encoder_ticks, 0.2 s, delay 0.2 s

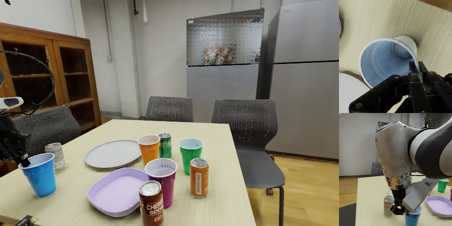R joints 6 14 35 -142 -41 138 54, 346 255 112, 10 -31 -94, -32 89 -33, 7. Camera 1 -317 384, 94 23 -26, 23 -97 -4
2122,2207,2445,433,1586,3617,2661,7

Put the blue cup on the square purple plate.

2095,2115,2461,392,1674,3619,2577,6
